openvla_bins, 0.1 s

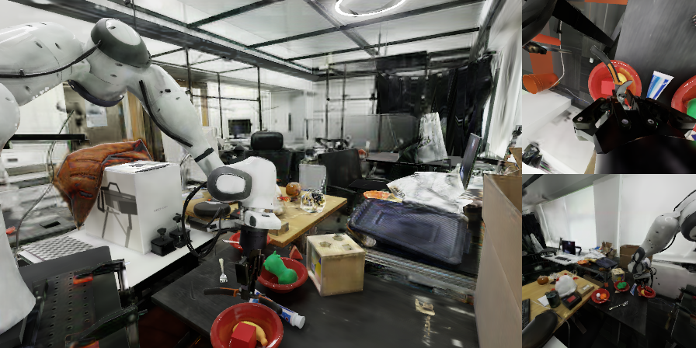R -34 303 649, -11 99 -10, 37 13 92, 27. Camera 547, -2 -98 -21

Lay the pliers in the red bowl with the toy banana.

128 128 128 129 128 128 0
